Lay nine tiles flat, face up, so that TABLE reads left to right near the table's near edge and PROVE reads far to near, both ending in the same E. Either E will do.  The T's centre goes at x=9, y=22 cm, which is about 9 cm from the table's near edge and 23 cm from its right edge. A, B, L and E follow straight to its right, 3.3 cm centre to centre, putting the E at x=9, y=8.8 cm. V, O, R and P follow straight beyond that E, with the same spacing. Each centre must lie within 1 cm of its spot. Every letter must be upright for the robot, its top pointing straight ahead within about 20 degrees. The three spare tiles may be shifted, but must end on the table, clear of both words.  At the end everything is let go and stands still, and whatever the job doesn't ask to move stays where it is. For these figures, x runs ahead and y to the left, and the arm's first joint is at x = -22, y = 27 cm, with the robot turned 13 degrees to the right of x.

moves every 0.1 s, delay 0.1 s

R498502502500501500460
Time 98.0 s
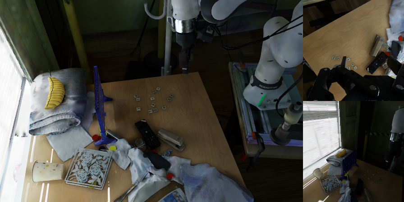C550 R537674438515598487466493406088e642577457

R496504504501502500460
R485516514502508501460
R474526523504513501460
R459541537506520502470
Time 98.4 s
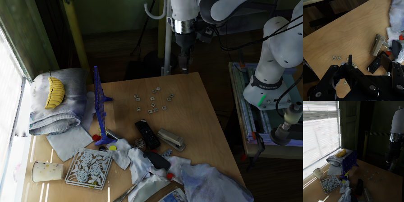C550 R536676439514598487464493407061e640576457

R450552546508524502479
R444558551508527502489
R441561552508529502500
R439559551508529503500
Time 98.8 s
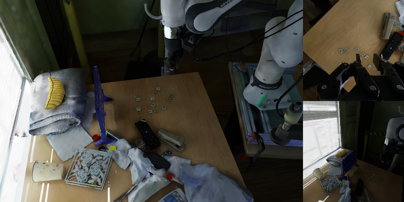C550 R522692454509599492440499420035e625577458

R437557550507529503500
R439553547506528504500
R441550544506526504500
R450541537505521503500
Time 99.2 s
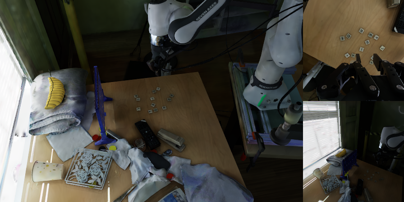C550 R509707467504600496422501437035e609580462

R458532529504517503500
R469519520503512502500
R478510513502508502500
R485503509502504502500
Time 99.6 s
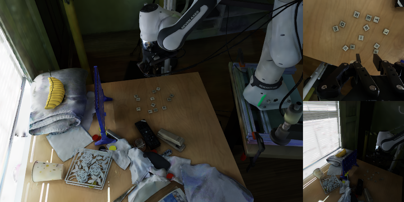C550 R500717474503600498413501450035e596585465

R489499507502503502500
R491498506502502502500
R492498506
R493499506
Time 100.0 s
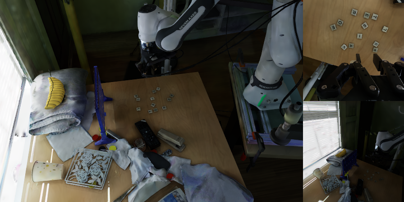C550 R498718475502600498412501452035e594585465

R493499506
R494499505
R496500503
R498501502
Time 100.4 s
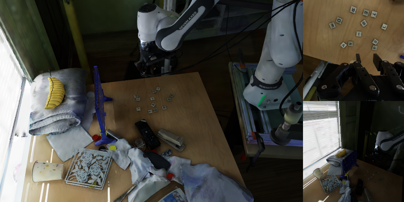C550 R497717476501600500412501453035e594586465

hold
hold
hold
hold
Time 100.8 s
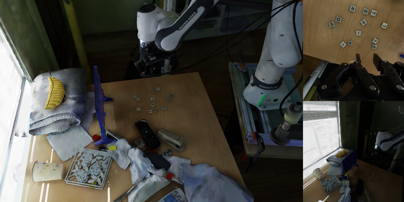C550 R496718476501600500412501453035e594586465

hold
R498504498500502500492
R496509497500504500492
R487529491500514500494
R478548485500522500500
R470566478500529499500
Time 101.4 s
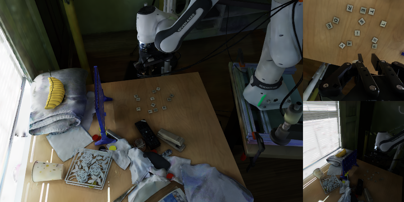C550 R495721476500600500408500461027e591588466

R465578476500533499500
R466573479500531499500
R469563483500527499500
R476541489499519500500
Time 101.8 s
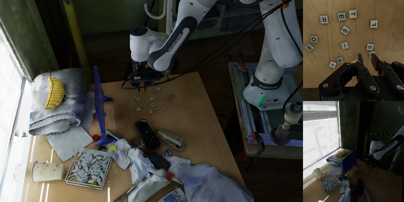C550 R487742469501600500400501490027e576599464

R482523492499513500500
R488508495499507500500
R493499496499504500500
R497497496
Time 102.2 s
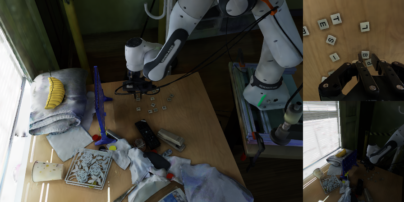C550 R482751468501600501400501503027e569606463

R499497496
R501498495
R502498495
R502498495
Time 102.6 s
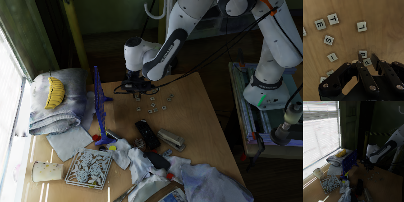C550 R481750468500600500400500504027e568607463

R502498497
R502498499
R502499501
R502499501
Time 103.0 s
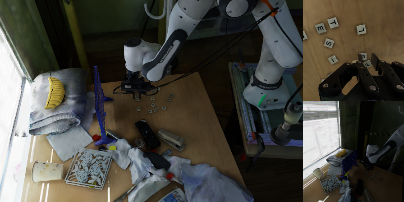C550 R481750467501600500400501505027e568607462

R501499501
hold
hold
hold
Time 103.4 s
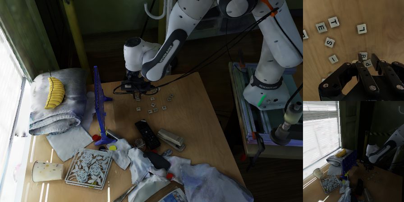C550 R481750467501600500400501505027e568607462

R501502500
R500506501500498501500
R500509501
R500513501
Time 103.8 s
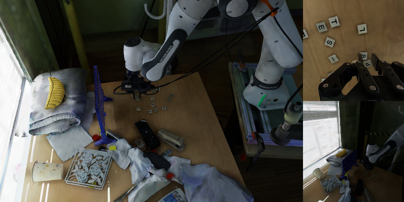C550 R481750467501600500400501503027e568607462

R500514501
R499514501
R498512501
R497511501
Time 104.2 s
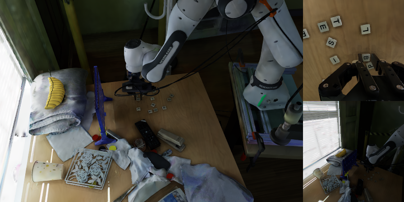C550 R483752467503600500400503503027e568608462

R496510501
R496509501
R496509501
R497508501
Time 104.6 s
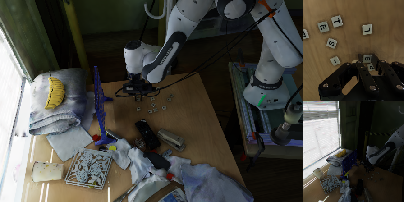C550 R483754467503600500400503503027e567608462

R496508501
R496507501
R496506500
R496506500
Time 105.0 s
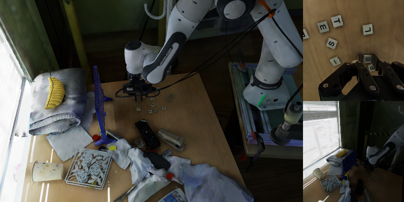C550 R483754467503600500400503503027e567609462

R496506500
R498505500
R500504500
hold
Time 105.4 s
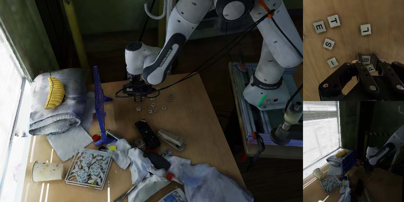C550 R482755467501600500400501503027e566609462

R500500500
hold
hold
hold
hold
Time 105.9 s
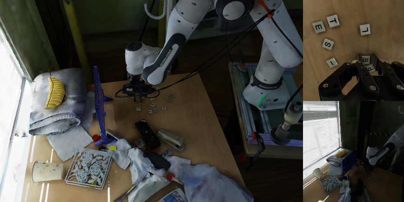C550 R482755467501600500400501503027e566609462

R501499500500500499473
R501499500500500499473
R501498500500500499476
R501498500500500499483
